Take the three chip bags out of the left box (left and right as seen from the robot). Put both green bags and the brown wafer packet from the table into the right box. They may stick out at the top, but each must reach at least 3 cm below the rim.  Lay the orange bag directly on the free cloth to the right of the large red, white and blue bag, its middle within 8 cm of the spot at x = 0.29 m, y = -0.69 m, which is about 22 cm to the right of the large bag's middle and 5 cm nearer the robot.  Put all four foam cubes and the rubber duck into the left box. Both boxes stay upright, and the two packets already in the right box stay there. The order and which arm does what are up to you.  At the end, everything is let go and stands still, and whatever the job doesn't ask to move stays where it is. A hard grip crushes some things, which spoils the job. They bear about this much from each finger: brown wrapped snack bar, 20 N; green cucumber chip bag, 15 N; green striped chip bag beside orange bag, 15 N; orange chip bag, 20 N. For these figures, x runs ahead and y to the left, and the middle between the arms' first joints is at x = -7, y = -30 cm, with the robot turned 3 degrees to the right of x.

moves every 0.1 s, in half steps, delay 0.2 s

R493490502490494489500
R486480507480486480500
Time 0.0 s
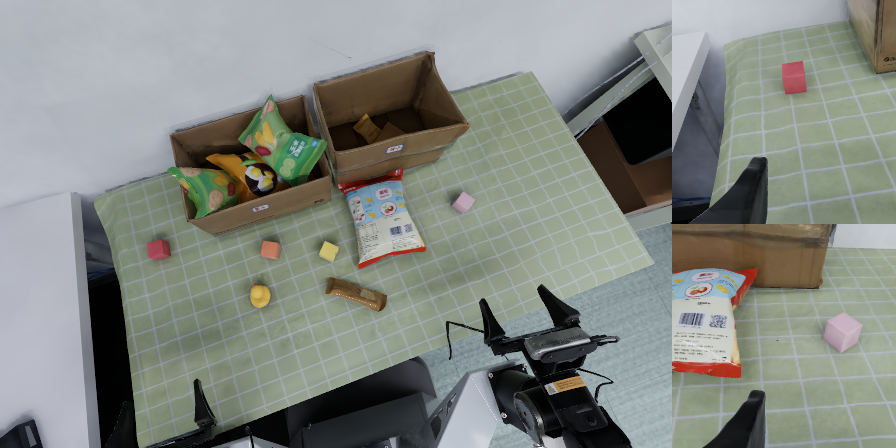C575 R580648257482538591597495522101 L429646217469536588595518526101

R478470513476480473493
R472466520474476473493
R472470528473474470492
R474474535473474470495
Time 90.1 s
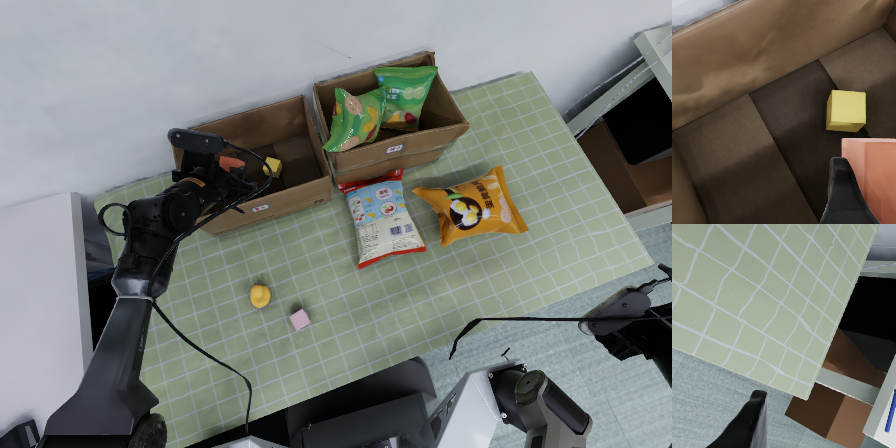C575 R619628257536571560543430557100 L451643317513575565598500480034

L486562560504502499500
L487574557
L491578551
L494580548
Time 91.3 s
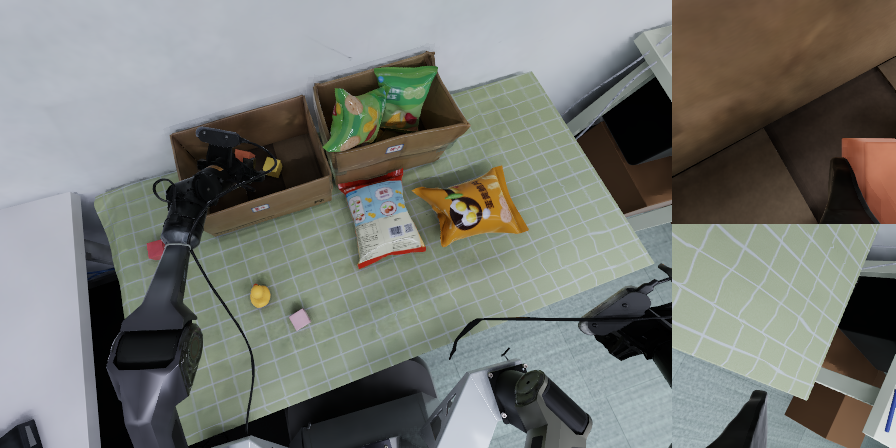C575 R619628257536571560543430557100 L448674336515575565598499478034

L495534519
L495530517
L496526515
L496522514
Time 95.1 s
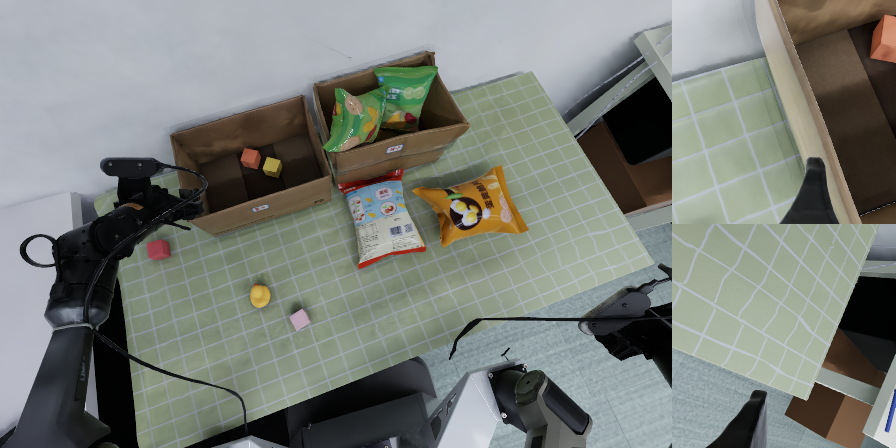C575 R619628257536571560543430557100 L426645304502580560600499498056

L452500454494488500500
L452508454494488500500
L451518452492486498500
L440526445490482499500
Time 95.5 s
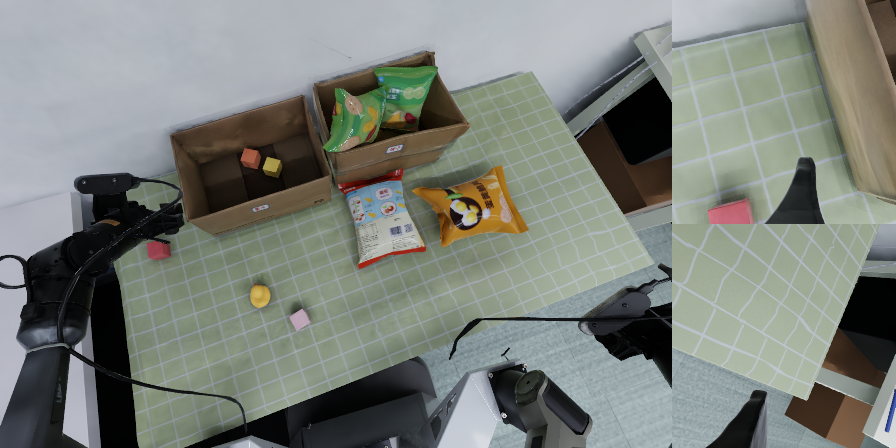C575 R619628257536571560543430557100 L417646296498583556600499506062

L453518459494486500500
L462530465494486500500
L464544470494486500500
L462554471494484500500
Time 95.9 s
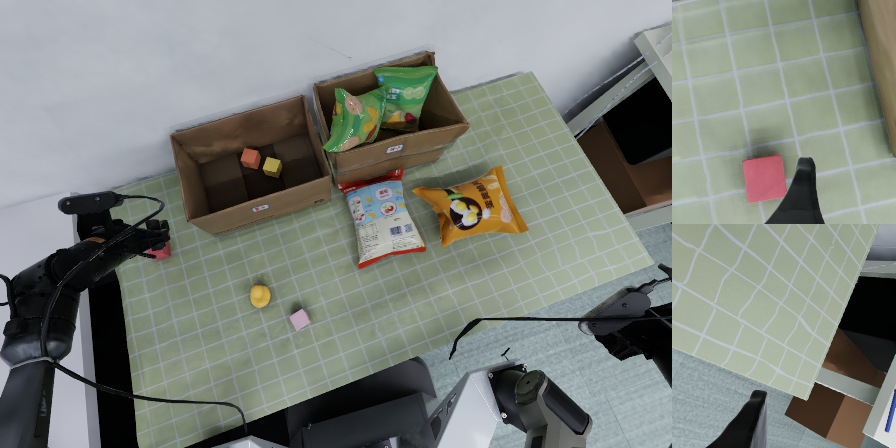C575 R619628257536571560543430557100 L410650288494586551599498514062

L468544479496486501500
L473544485496488501500
L480542489496490501500
L482542491498490501500
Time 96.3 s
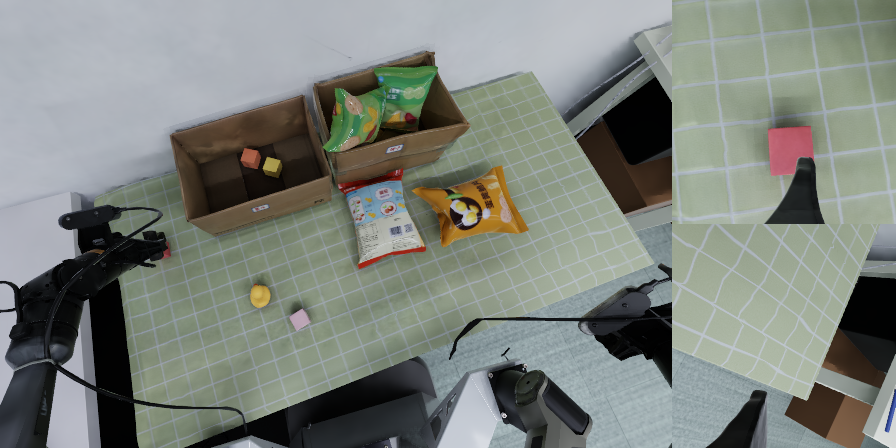C575 R619628257536571560543430557100 L405657284491588547598499521062

L484538492498492501500
L486532492498494499500
L487526495
L489522495500496500500
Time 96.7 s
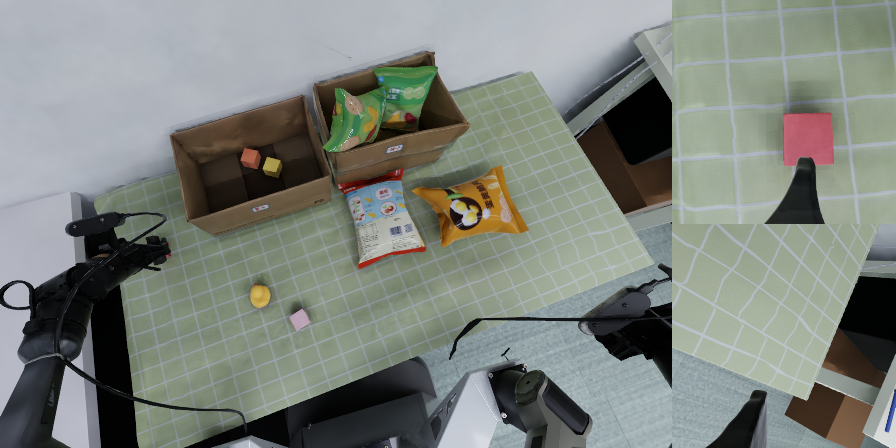C575 R619628257536571560543430557100 L403663282489589544597499526062

L491520496499496502500
L490520497499494502500
L490520497
L492516498
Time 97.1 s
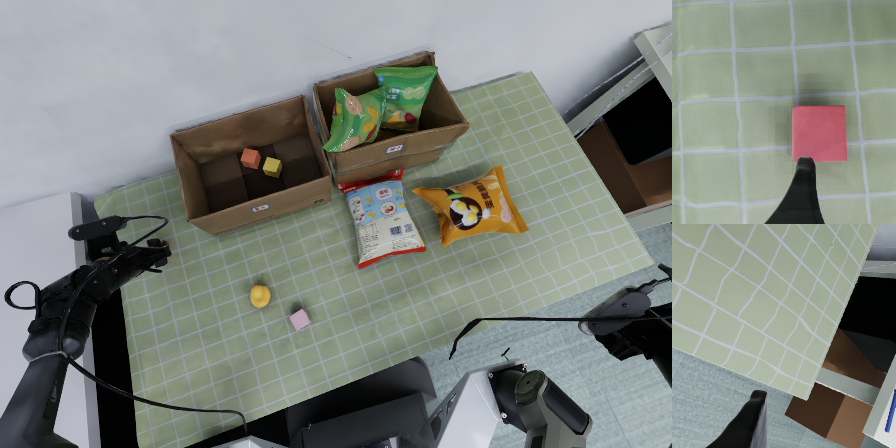C575 R619628257536571560543430557100 L402666281488589544596500528062

L494512498
L496508499
L496504499
L496504499
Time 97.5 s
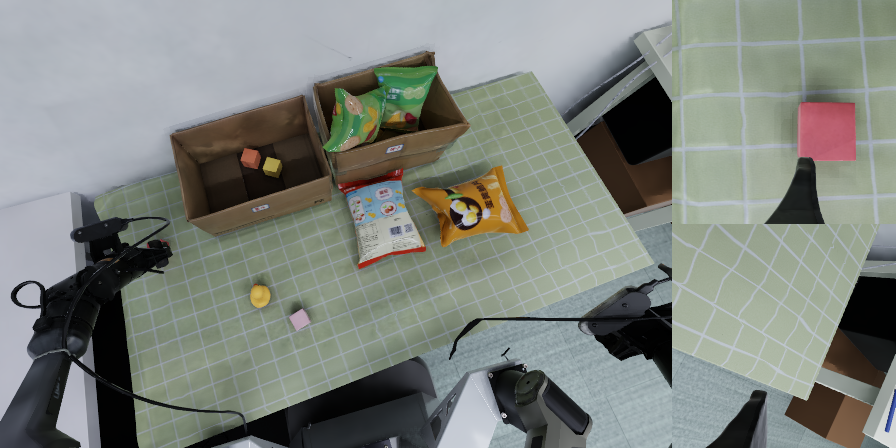C575 R619628257536571560543430557100 L402668280487589543596500529062

L496504499
L496504499
L496504499
L498502499
hold
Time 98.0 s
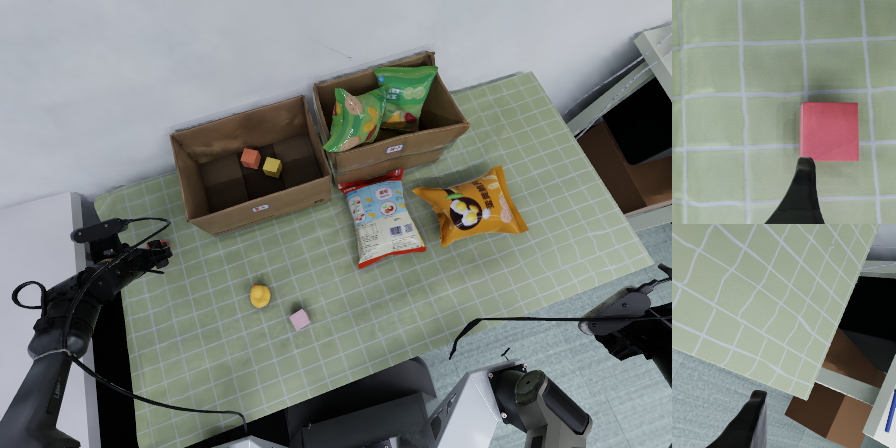C575 R619628257536571560543430557100 L401669280487589543596500529062

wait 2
L489526510
L477552517498502499500
L470562521
L474566528502502499495
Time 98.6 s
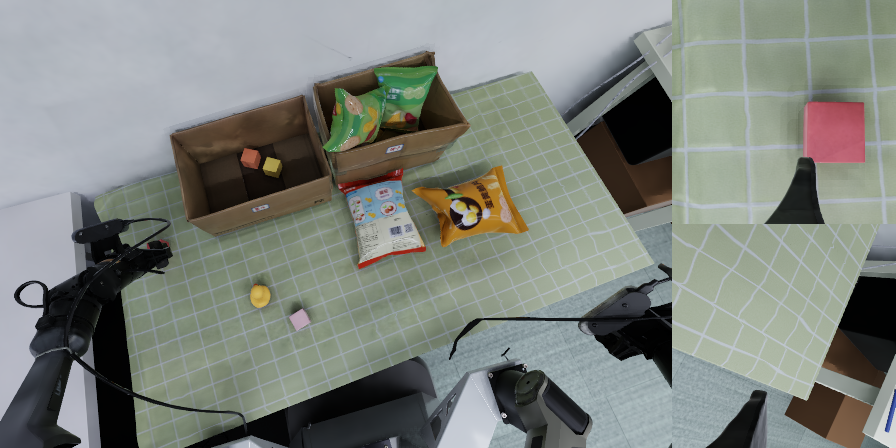C575 R619628257536571560543430557100 L400672280487590542596501529062

L481566534504500499495
L487562534
L491536525504500501494
L495512517504500501495
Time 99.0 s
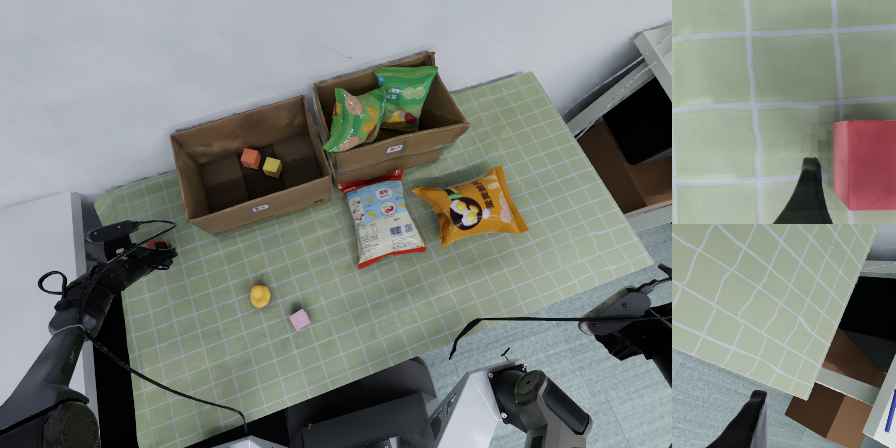C575 R619628257536571560543430557100 L397685283488590541596500528058

L498494514504500501490
L498490514504500499490
L499492512504500499490
L499494510504500499490
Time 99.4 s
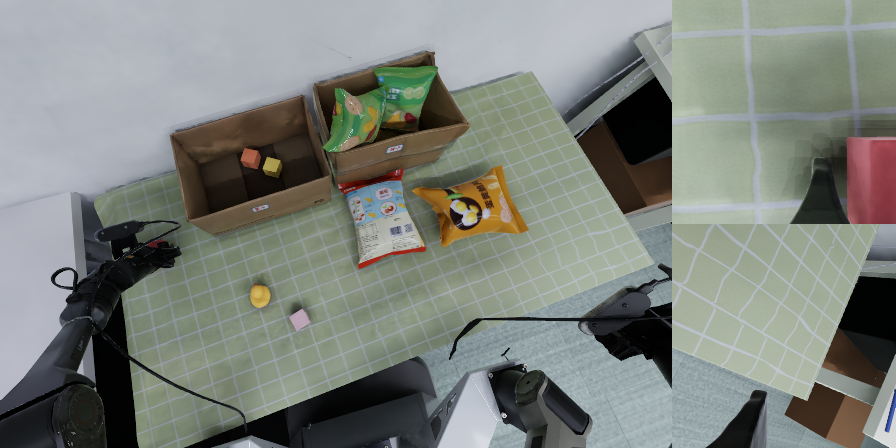C575 R619628257536571560543430557100 L396689284488590541596501528047

L500498506502498501490
L499500504502498501490
L499468502500500500490
L499436502500502500495
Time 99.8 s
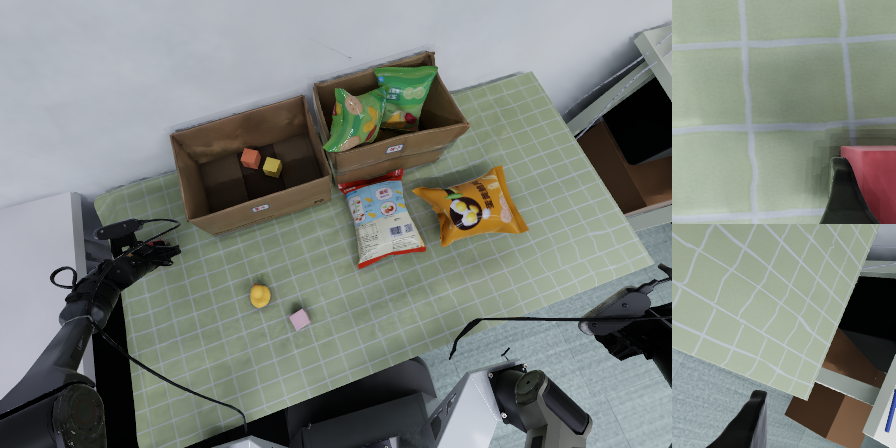C575 R619628257536571560543430557100 L396688286488590543596500528033

L502412501500502500495
L502398499500500500495
L501430496500500500505
L502464494
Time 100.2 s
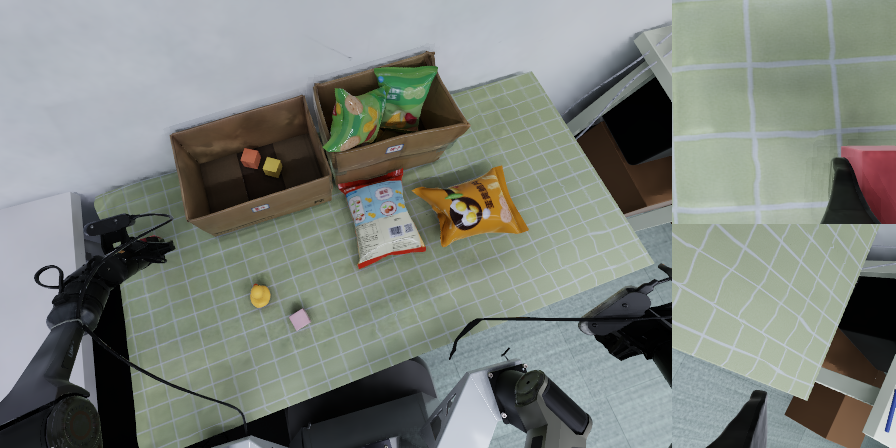C575 R619628257536571560543430557100 L396680287488589543596499528033

L502488492
L502494492
L500494494
L500494494
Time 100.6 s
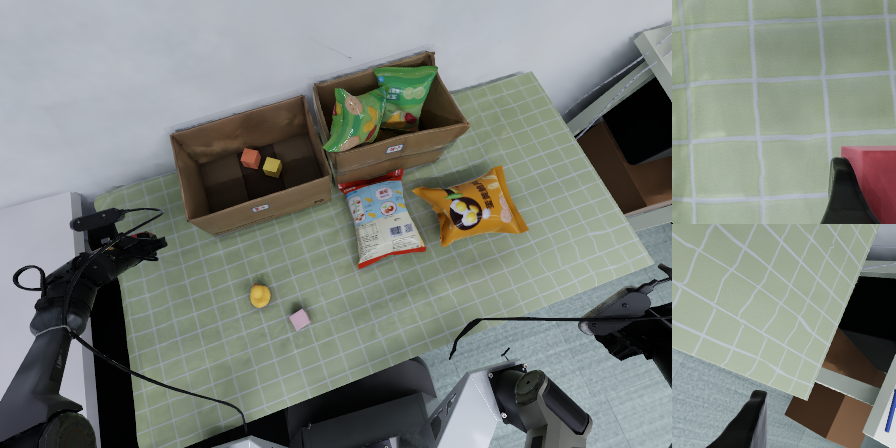C575 R619628257536571560543430557100 L396674287488589544596500527033

L499494496
L501496498
hold
hold
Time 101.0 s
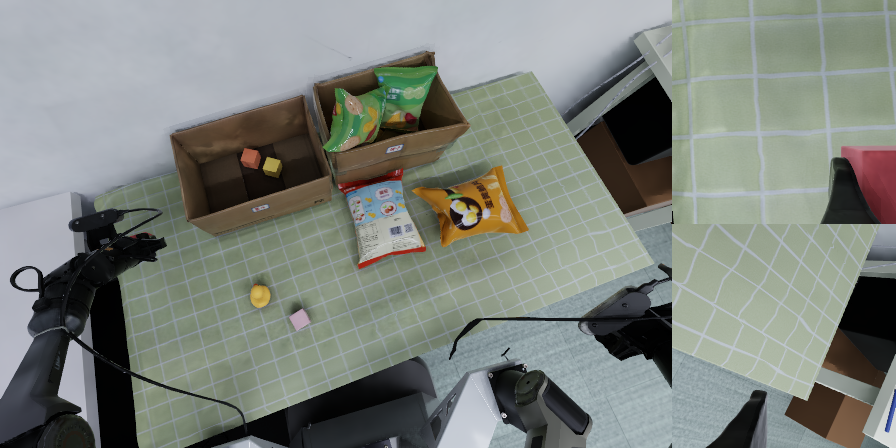C575 R619628257536571560543430557100 L396673286488589543596499528033

hold
L519462513500508506500
L538424529503514511500
L553394541506520516500
L566384548508524517500
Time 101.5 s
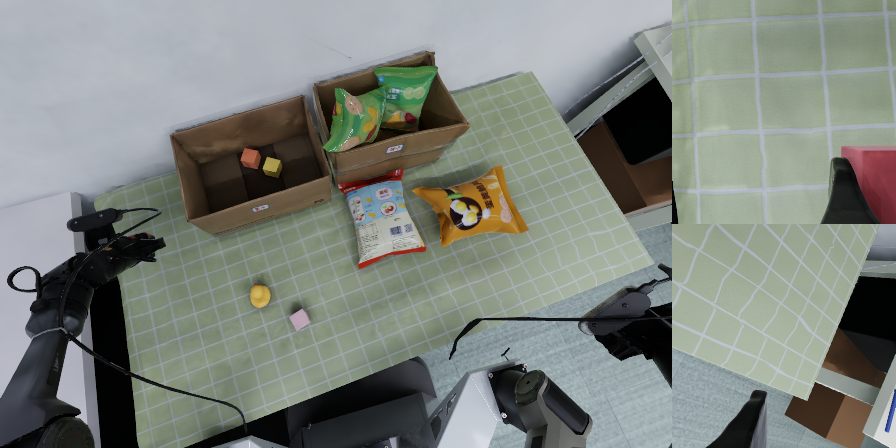C575 R619628257536571560543430557100 L396670286487589543596501527033

L573396552508524519500
L581408554508524519500
L581430554506522516500
L576448551505520514500
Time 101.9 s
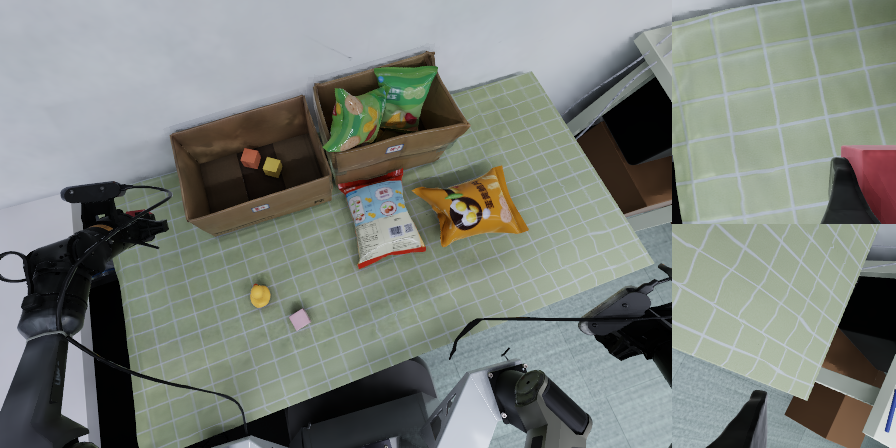C575 R619628257536571560543430557100 L406652295484586549598510515033

L570458547505518512500
L570472547503516511500
L574482550503516511500
L576488551501516511500
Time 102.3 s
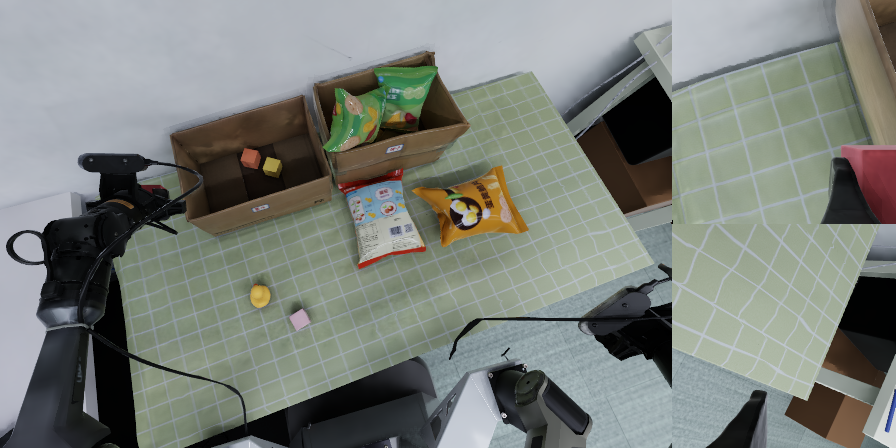C575 R619628257536571560543430557100 L417641303483582555598518504033

L575494555501516511500
L574500557503516513500
L574506559503516513500
L559528559501512511500
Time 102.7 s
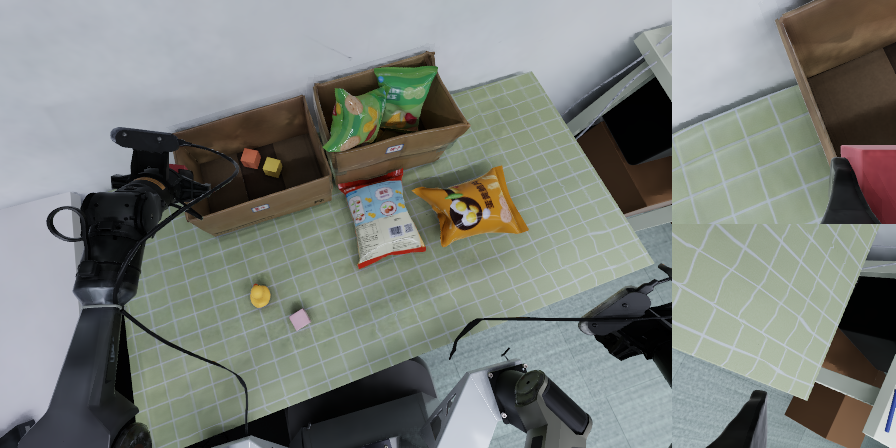C575 R619628257536571560543430557100 L428637312483579558597524496033

L546550562500510506500
L534564559500508506500
L517576552499506504500
L508580550
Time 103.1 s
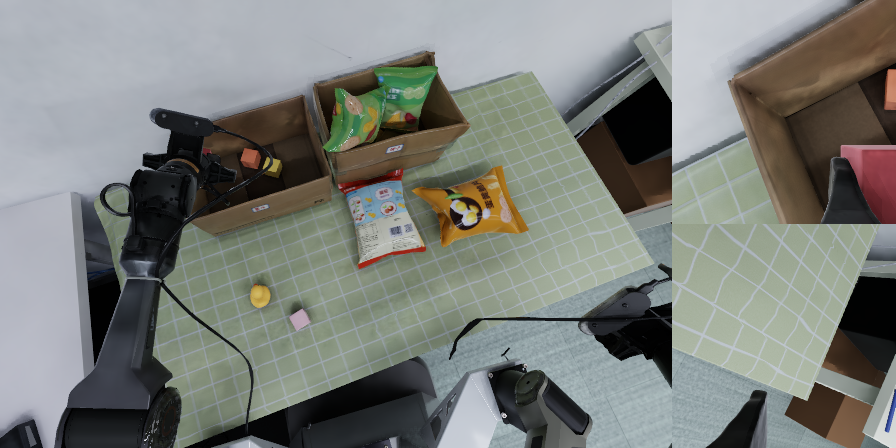C575 R619628257536571560543430557100 L437641321482578560595529490033

L502580548
L498578547
L496580548
L492574546
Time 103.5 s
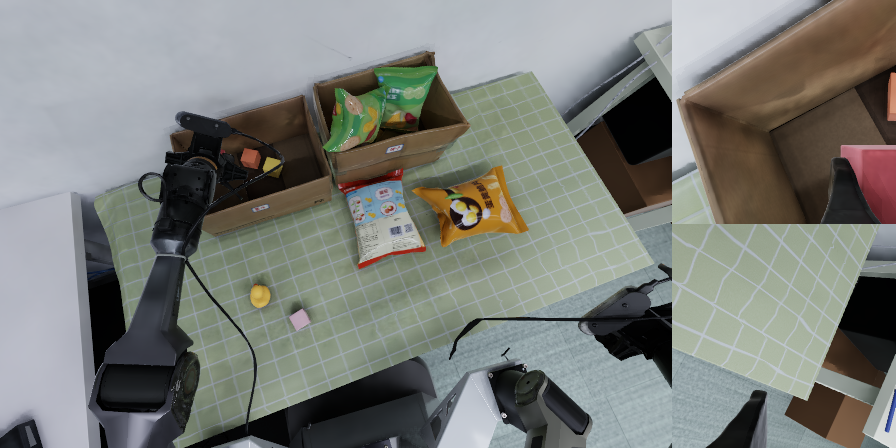C575 R619628257536571560543430557100 L438655328482579559595530488033

L493554533
L495544528
L495536526
L497534528
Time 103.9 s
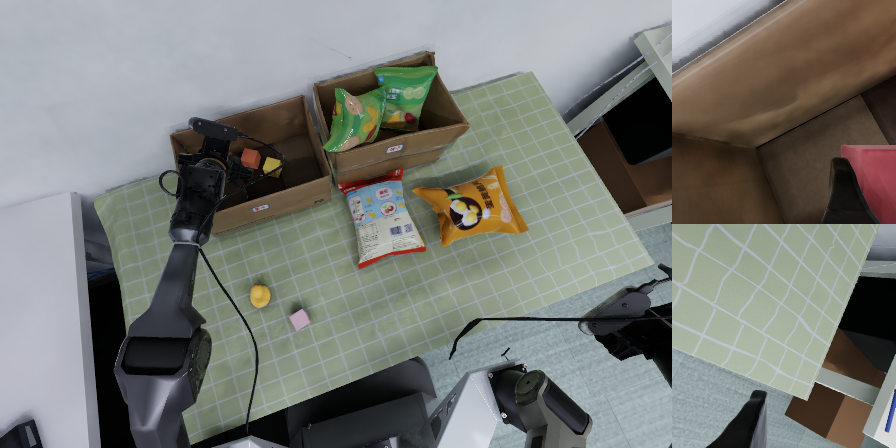C575 R619628257536571560543430557100 L437666333482579559595530488033

L496532524
L497528520
L500524516
L501522513
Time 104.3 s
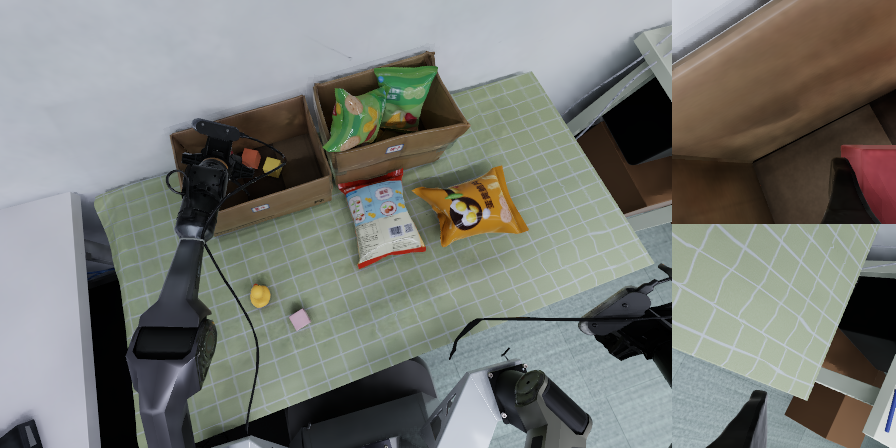C575 R619628257536571560543430557100 L436671336482578560595531489033

L501522511
L501522511
L501522513
L501516511502502499516
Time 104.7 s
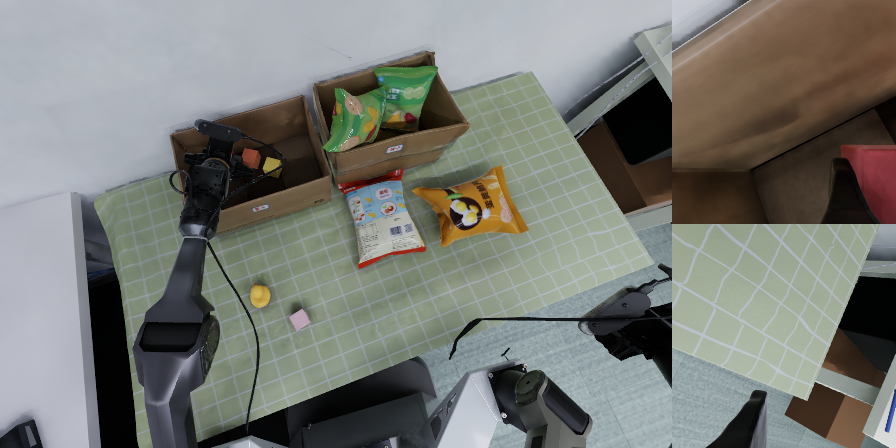C575 R619628257536571560543430557100 L435674338482578560594531488033

L502512507502502499516
L503508505500502500509
L503506505
L503508503
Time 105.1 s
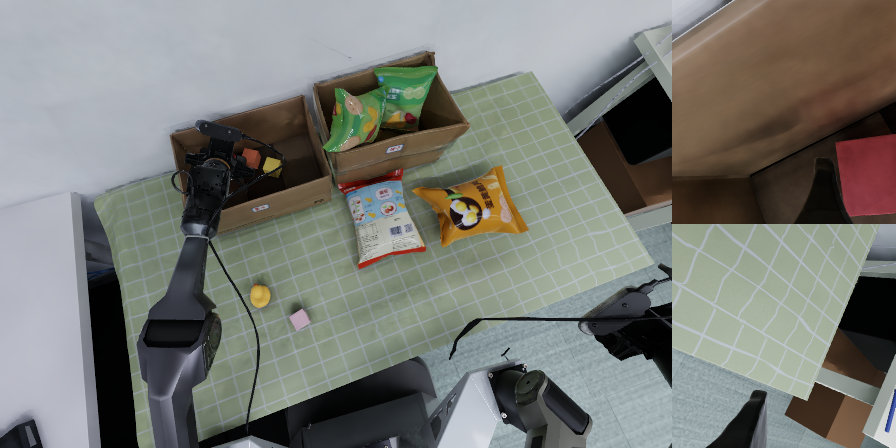C575 R619628257536571560543430557100 L435676339482578560594531488048

L504510501
L504510499
L504508501
hold
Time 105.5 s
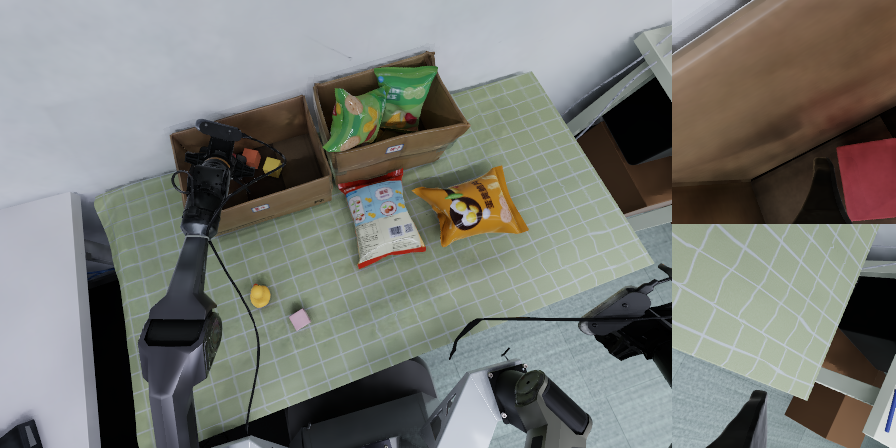C575 R619628257536571560543430557100 L435676339482578560594532488048

hold
hold
L500496500
L500496500
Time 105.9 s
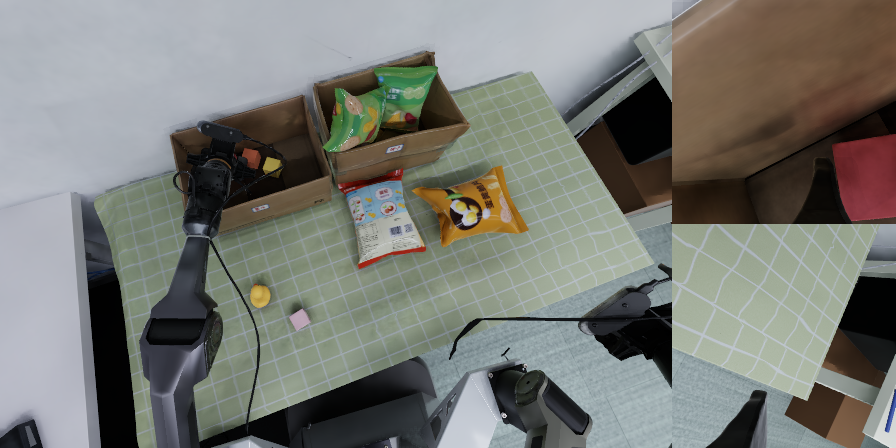C575 R619628257536571560543430557100 L435677339482578560594531487048

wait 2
L508454479
L515412458
L518376447
L522358446506500500500
L529364437
L529378427500498500500
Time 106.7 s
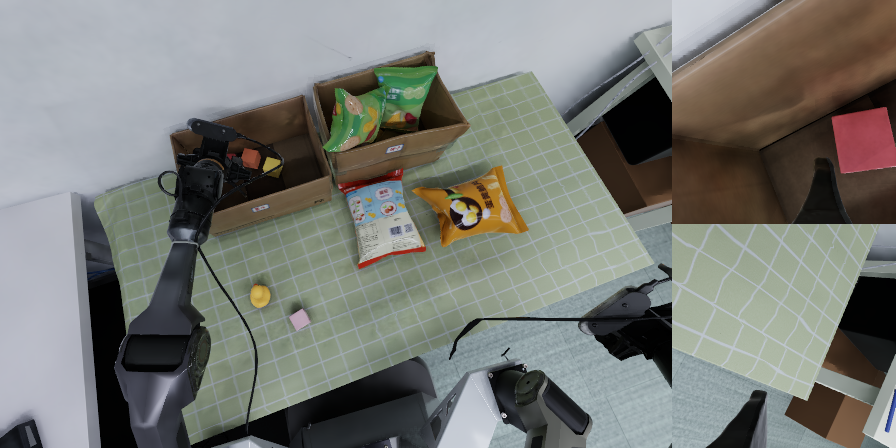C575 R619628257536571560543430557100 L436664333483578560595530488048

L533420420495492497500
L536454418493488496500
L538476417491486494500
L526492439493488496500
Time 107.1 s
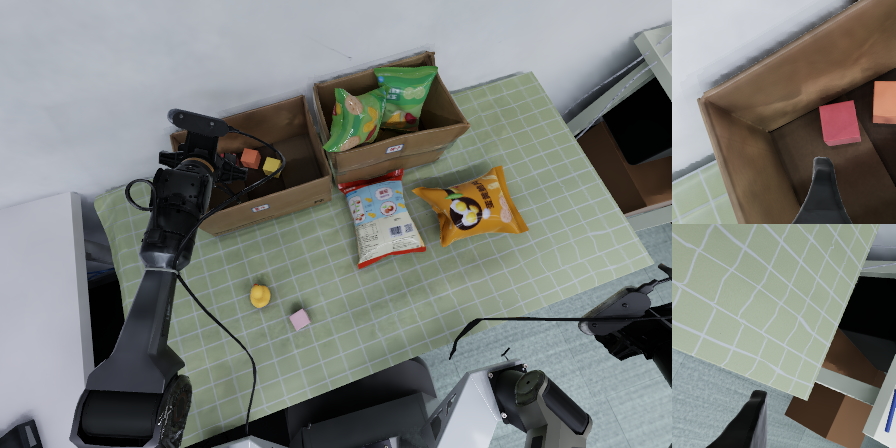C575 R619628257536571560543430557100 L441643322483577562595529490048

L528506441493486496505
L531518436491484496505
L536528425489482493500
L530522442493486494500
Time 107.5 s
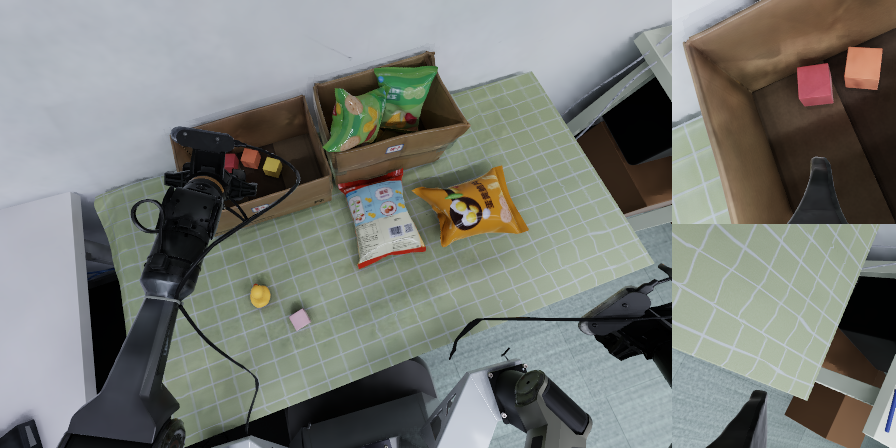C575 R619628257536571560543430557100 L446641312482579558597525496051

L528522441493484494500
L531524438493482494500
L538528427494480492500
L529520444495484495500
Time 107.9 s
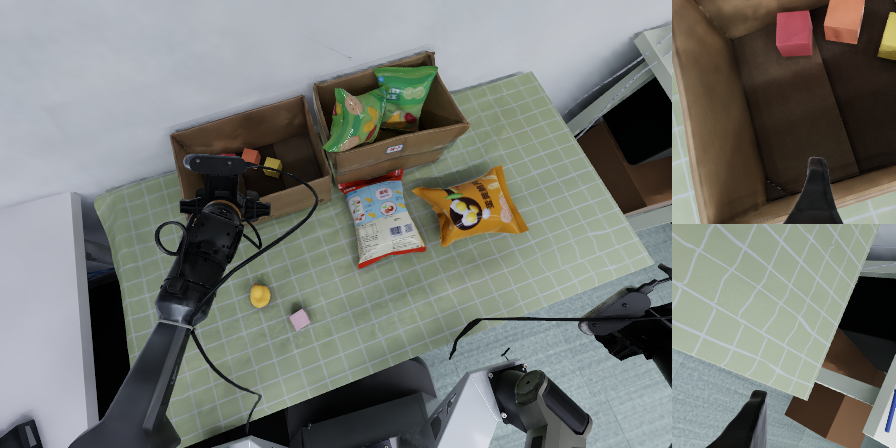C575 R619628257536571560543430557100 L452645301480582553598521504052

L528522441495484497500
L529524437493484496500
L534528424491482494500
L526522441493484496500
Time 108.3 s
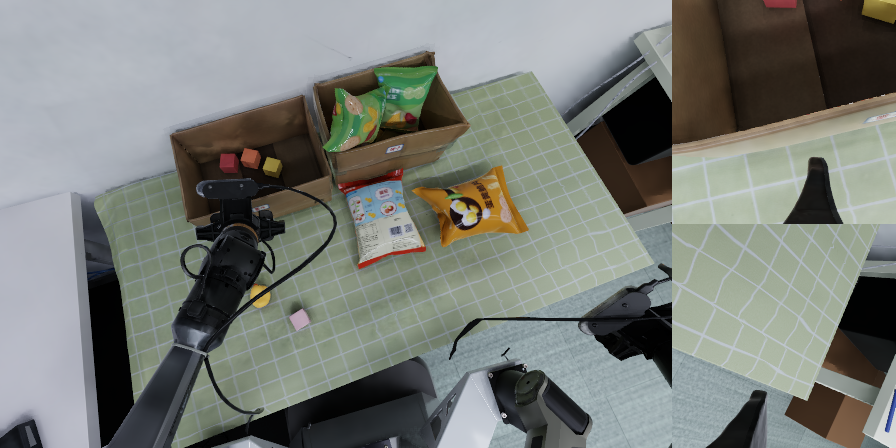C575 R619628257536571560543430557100 L458649292480584550598516512052

L524522440495484497506
L527524435495482497506
L532530426493480494500
L523524442493484496500
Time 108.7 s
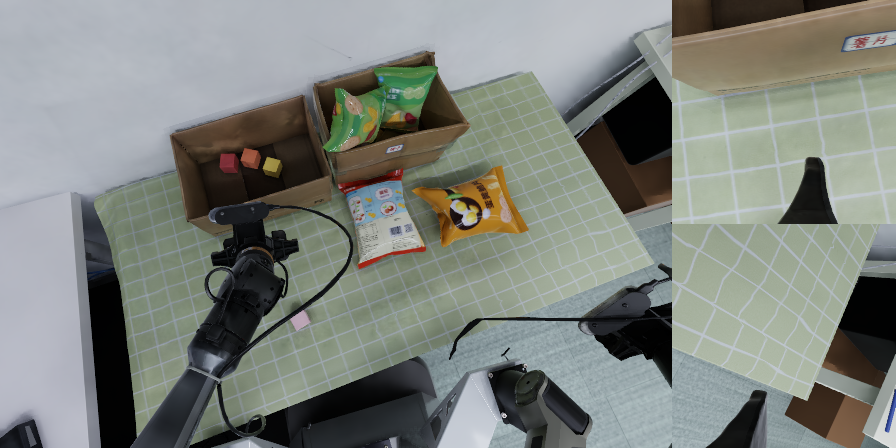C575 R619628257536571560543430557100 L464652282480587545597512520057

L523524442493484496500
L526524434493482496500
L532530424491480494500
L524524438493484496500
